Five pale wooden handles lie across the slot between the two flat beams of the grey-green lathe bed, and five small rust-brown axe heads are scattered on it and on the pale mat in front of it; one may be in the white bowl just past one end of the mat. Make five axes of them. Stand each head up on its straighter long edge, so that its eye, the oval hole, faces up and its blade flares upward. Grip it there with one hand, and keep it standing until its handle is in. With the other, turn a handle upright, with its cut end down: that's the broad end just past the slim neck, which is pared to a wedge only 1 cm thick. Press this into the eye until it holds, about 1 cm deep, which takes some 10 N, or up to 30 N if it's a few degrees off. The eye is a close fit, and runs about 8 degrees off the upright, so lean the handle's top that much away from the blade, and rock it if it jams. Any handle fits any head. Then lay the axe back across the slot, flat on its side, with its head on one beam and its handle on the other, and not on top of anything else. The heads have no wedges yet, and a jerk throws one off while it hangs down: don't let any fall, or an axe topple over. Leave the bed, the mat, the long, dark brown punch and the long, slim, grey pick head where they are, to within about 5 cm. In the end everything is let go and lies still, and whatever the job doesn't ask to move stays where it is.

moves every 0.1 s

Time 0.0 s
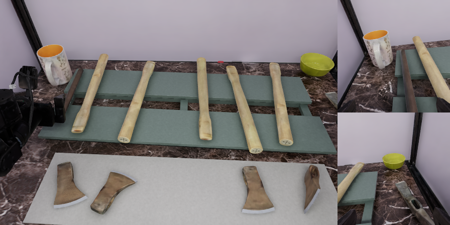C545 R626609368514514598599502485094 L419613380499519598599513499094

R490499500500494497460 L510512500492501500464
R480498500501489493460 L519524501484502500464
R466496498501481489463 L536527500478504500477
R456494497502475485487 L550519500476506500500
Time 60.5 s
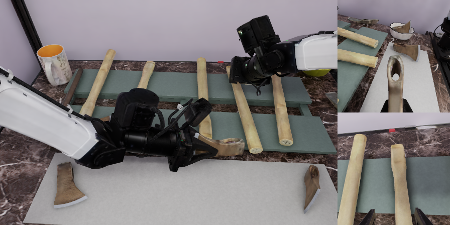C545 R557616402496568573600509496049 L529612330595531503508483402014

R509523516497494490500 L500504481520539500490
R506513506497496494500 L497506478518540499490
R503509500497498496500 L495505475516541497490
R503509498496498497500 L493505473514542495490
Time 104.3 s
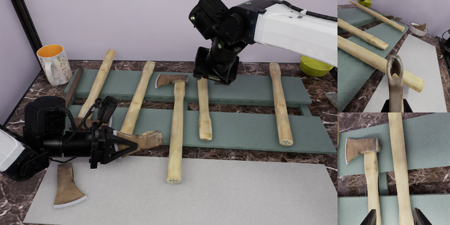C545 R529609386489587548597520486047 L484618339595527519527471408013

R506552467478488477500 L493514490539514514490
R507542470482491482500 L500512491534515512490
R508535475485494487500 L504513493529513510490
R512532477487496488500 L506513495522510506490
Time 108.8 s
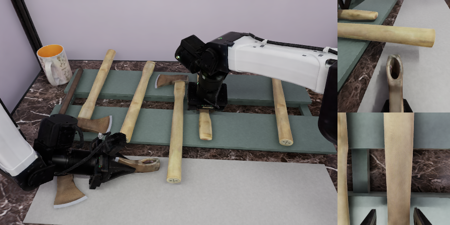C545 R528631380498594534600504495047 L482635335590540515515504401013

R504511499 L499503497
R504511499 L499503498
R503508500 L499503498
R502505501 L499503498
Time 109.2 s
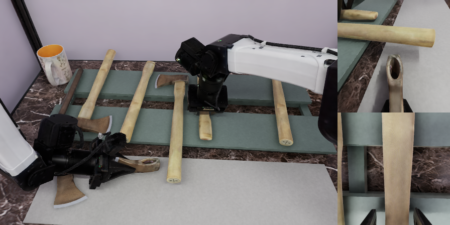C545 R528633380499594533600503496047 L482635335590540515515504401013

R502504501 L499503497
R501503501 L499503497
L499503497
L499503498
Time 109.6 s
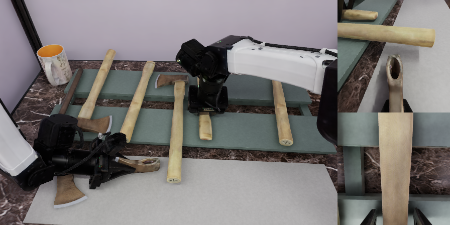C545 R529634380499595532600503495047 L482635335590540515515504401013

L499503498
L499503498
L499503497
L499503498
L499503498
R499498500 L499503498
L499503497
L499503497
R499498500500500500460 L499503498
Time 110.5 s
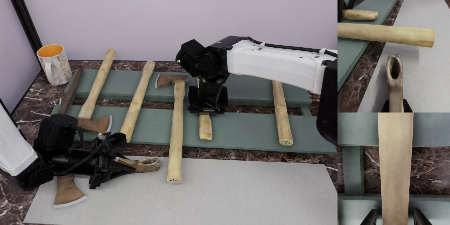C545 R529634380499595532600502495039 L482635335590540515515504401013

R499498500500500500460 L499503498
R499498500500500500470 L499503498
R500498500500500500472 L499503497
R500498500500500500472 L499503497
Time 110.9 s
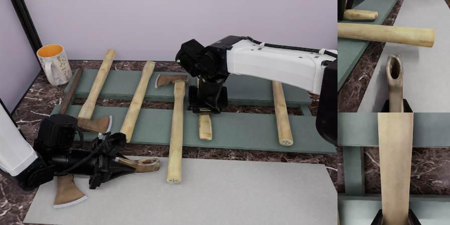C545 R529634380499595532600503495028 L482635335590540515515504401013

R500499500500500500472 L499503498
R504492499501500501490 L499503497
R507486497502500502490 L499503498
R518486492503500502490 L499503498
R529485486503500503490 L499503497
R536486484503500502490 L499503497
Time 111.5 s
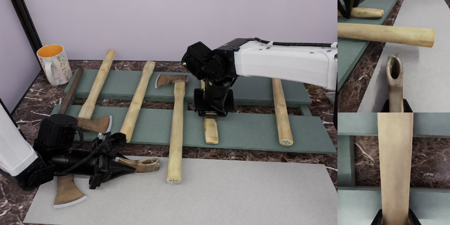C545 R534634376499595531600502496028 L482635335590540515515504401013

R536488486503500502490 L499503498
R528494490503501502490 L499503497
R522499492503501502490 L499503498
R514498495502501502490 L499503498
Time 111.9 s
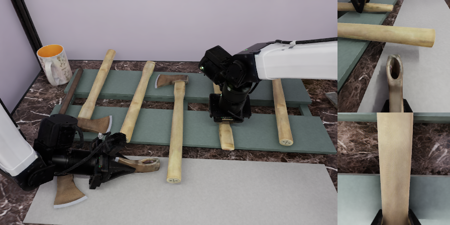C545 R542634371499595531600503496028 L482635335590540515515504401013

R510498496 L499503497
R508498497501500500515 L499503497
R508498498501500500516 L499503498
R508498498501500499515 L499503498
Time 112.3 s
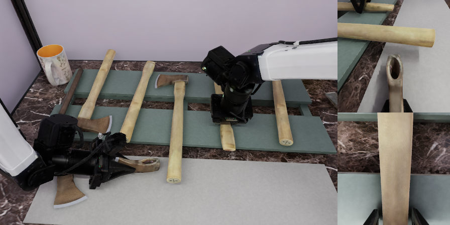C545 R543634371498595532600503496042 L482635335590540515515504401013

R508498497 L499503497
R508498497 L499503497
R507498498 L499503498
R505498499 L499503498
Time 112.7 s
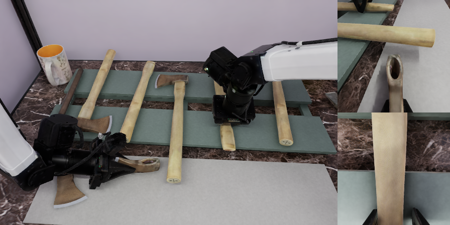C545 R544634370499595532600503496043 L482635335590540515515504401013

R503498501 L499503497
R501498500 L499503497
R503499493493500499500 L499503498
R506501485486500498500 L499503498
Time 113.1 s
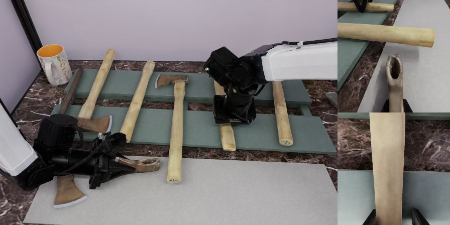C545 R545634370499595531600502495043 L482635335590540515515504401013

R506499481479500498500 L499503497
R503499479474499499500 L499503497
R499506480472499499500 L499503498
R499513479471499499500 L499503498
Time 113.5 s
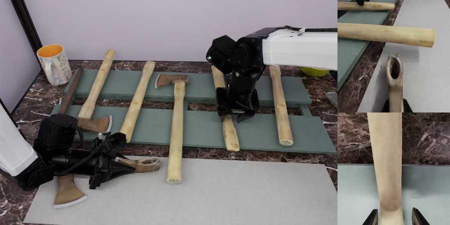C545 R545630369498599516600503494043 L482635335590540515515504401013

R497516484476499500500 L499503497
R495514490481500501500 L499503498
R495510492487500501500 L499503497
R495508492490499501500 L499503498
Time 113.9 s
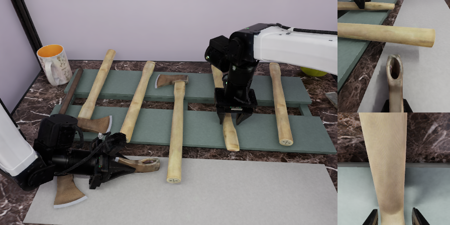C545 R545632368498600503600502493043 L482635335590540515515504401013

R496508490492499501500 L499503498
R496508491493499501500 L499503498
R496508494494500501500 L499503498
R496508495495500501500 L499503497
